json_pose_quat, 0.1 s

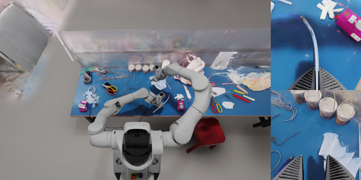R 625 -165 160, 35 21 -91, 52 -86 0, 49. L 406 -251 33, 17 -43 -89, -76 -63 17, 6. Camera -125 -2 1328, 48 1 -88, 0 -100 -1
{"right": {"position": [0.625, -0.165, 0.160], "rotation": [0.054, -0.942, -0.264, -0.202], "gripper": 0.049}, "left": {"position": [0.406, -0.251, 0.033], "rotation": [0.170, 0.887, -0.394, 0.169], "gripper": 0.006}}

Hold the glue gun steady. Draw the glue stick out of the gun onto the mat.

{"right": {"gripper": 0.050}, "left": {"position": [0.407, -0.249, 0.026], "rotation": [0.164, 0.886, -0.399, 0.170], "gripper": 0.000}}
